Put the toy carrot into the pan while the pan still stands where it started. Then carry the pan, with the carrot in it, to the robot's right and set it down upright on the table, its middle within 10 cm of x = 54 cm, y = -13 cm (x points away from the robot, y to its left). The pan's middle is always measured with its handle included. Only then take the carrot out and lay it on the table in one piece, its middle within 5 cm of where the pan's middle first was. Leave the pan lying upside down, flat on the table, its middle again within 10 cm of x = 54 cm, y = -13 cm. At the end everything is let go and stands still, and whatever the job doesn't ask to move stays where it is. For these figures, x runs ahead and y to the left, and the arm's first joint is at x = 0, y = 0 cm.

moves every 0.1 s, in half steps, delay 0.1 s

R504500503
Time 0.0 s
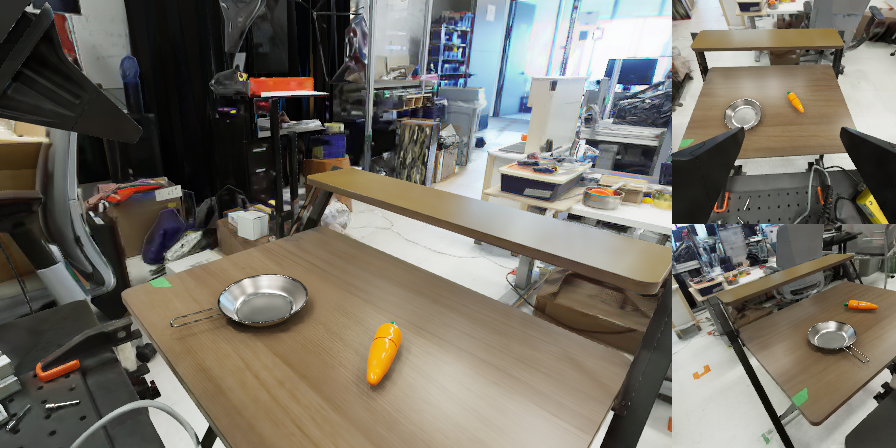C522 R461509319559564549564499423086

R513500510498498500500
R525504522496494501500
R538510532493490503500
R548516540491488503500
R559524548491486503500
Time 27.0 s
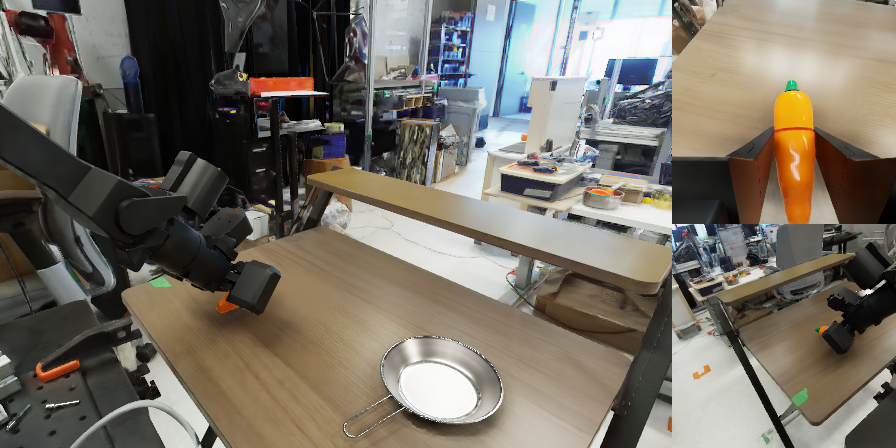C522 R466578378537573557585500447030

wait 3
R502502500
R500508502
R500514502502498498500
R500518500
R500520500
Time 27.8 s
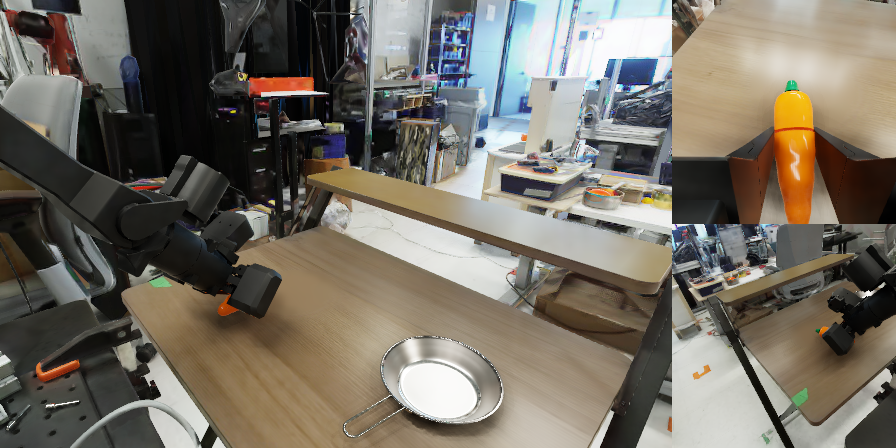C522 R466581378537572558584500446030

R500518500
R500514500
R502508500
R500502502500500500514
R498502500500500500512
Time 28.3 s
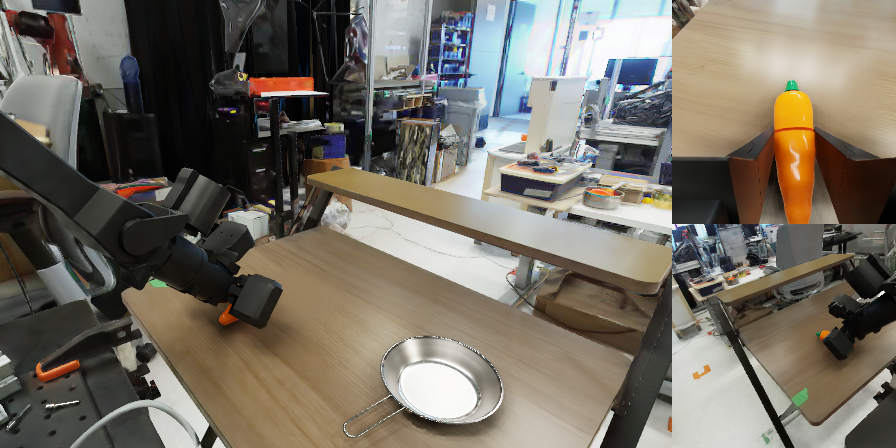C522 R466583378537572558584500446035

R498502500500500500506
hold
hold
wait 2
R500494500500500500507
R500490500500500500507
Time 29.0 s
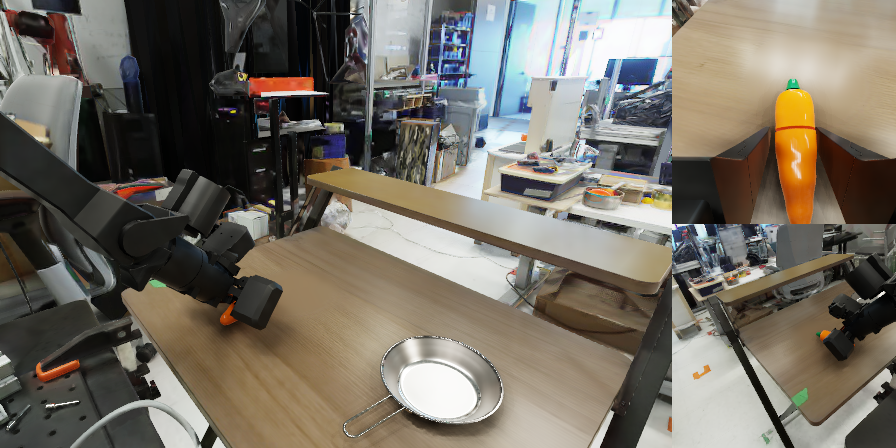C522 R466583378537572558584500446043

R498482498500500500512
R497476495500500500508
R497474495500500500506
R497474495
R497474495
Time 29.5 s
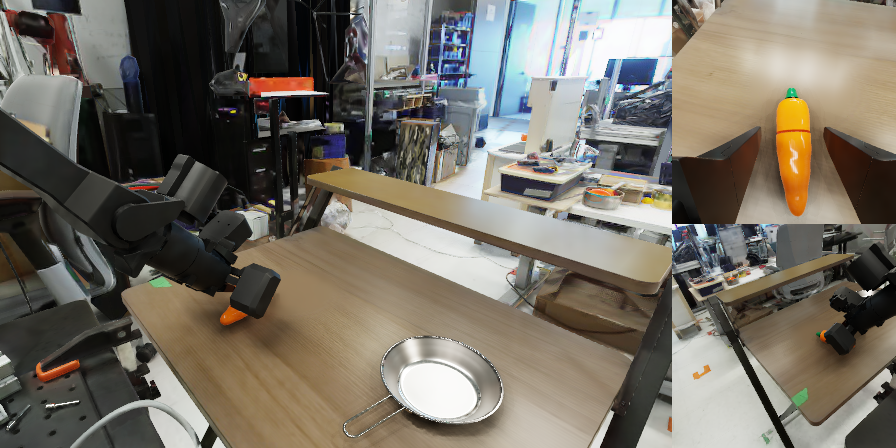C522 R466578377537572558584500446056

R499474494
R498478498
R498484498
R498492498
hold
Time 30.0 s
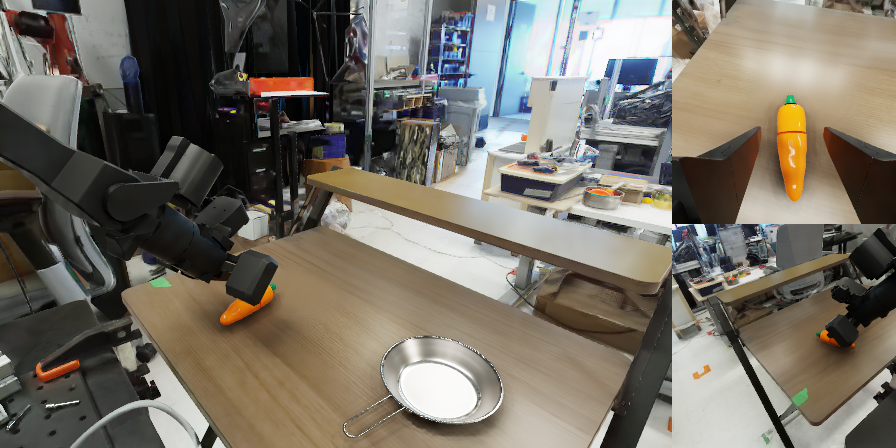C522 R465573377537572558584500446056

hold
hold
R516502488500502500500
R558504454504510499500
R607506409509522495500
R641508362513530492500
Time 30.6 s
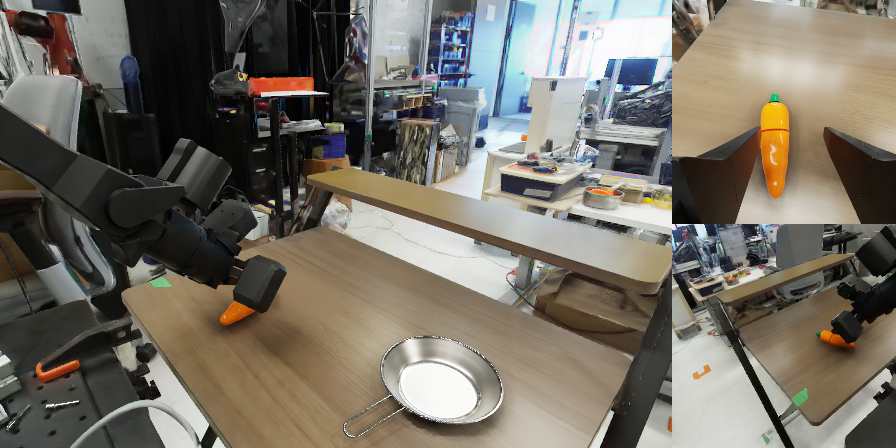C522 R475574368542570557580501440056

R646504330514534490500
R628502315512534488500
R600500323510530487500
R569500353508524489500
R539498405505516493500
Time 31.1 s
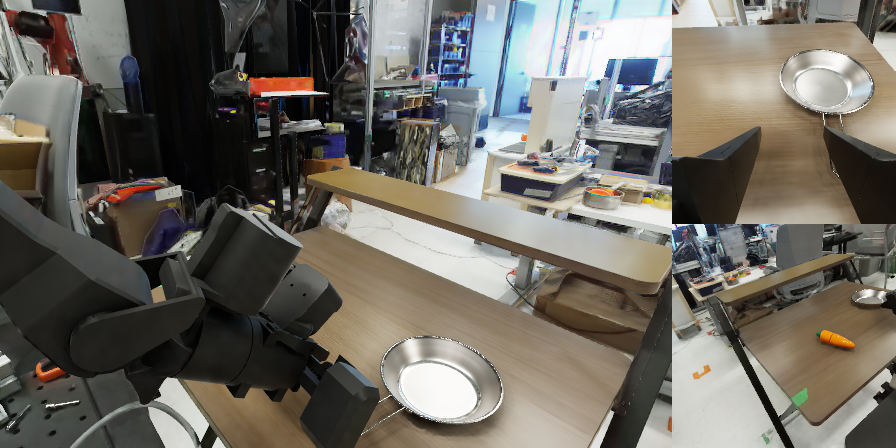C522 R504575325563560549561501421056

R512500463501506496500
R501498496
hold
hold
hold
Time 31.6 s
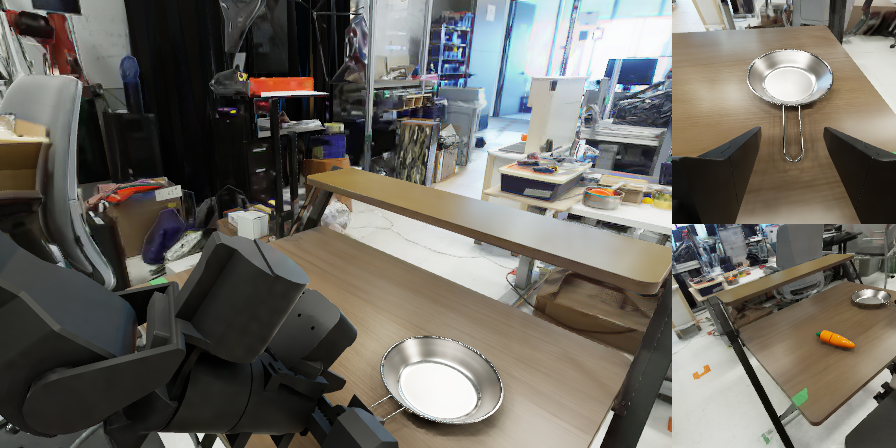C522 R506574321565558548559501419056

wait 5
R502504502
R504508503
R506514503502498500495
R507518505502498500495
R509524505500500500486
R509526507500500500491
R509524507500500500495
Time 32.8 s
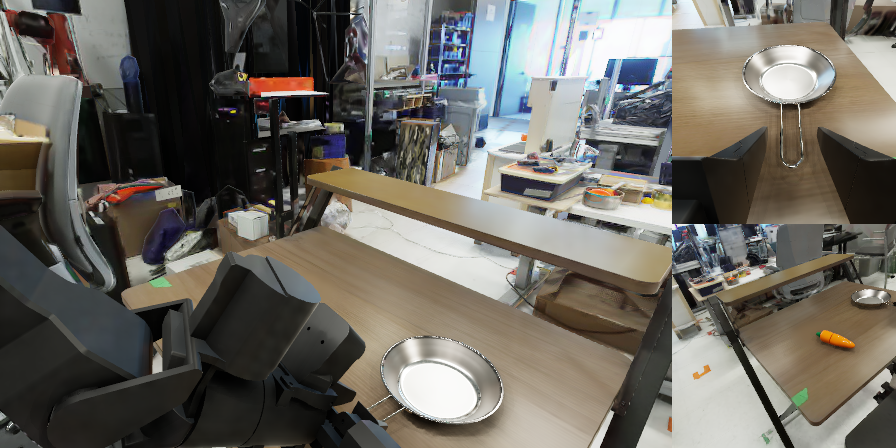C522 R508579323565558549559501420032

R505518505
R504512503
R502504502500500500469
R500502502500500500470
R500502502500500500484
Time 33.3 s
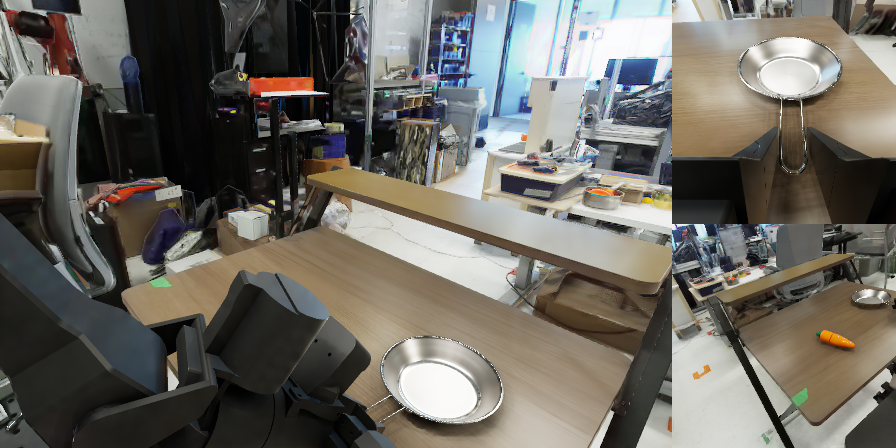C522 R509582323565558549559501420018

R500502500500500500491
R500502500500500500491
R500500500500500500491
R500498500
R500496500
R500490502502500498490
R502484502505500497490
R506478503509502497490
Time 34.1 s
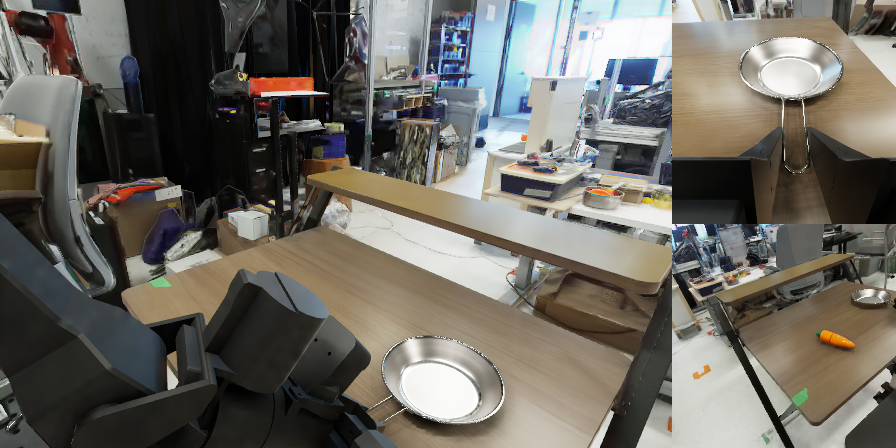C522 R509580323566557549559501420018

R507474505512506500490
R509472507519510505490
R511468508525514506490
R511470508531516511490
R511470508532518513490
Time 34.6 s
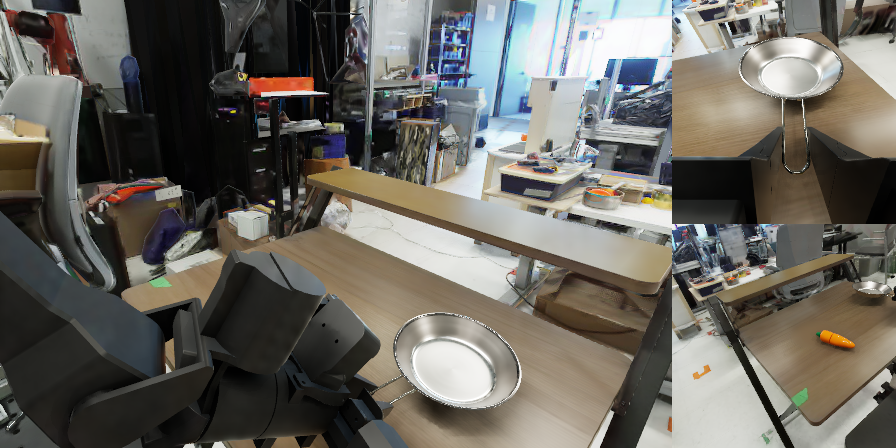C522 R511574325569551552550517415018

R511470506534518513490
R511472508534518513490
R511472510534516513490
R513472508534516515490
R513472510534514515490
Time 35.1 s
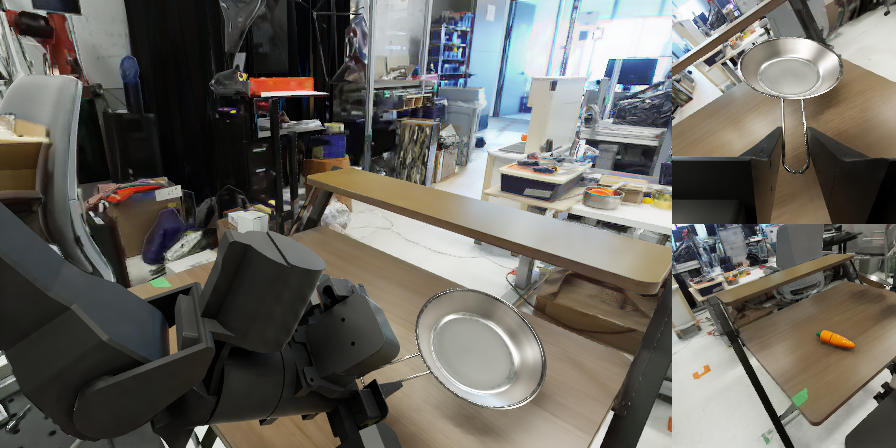C522 R514568327572544553532547418018

R515470508534516515490
R513472510536514516490
R513472510536514514490
R512472512536514514490
R515474510536512516490
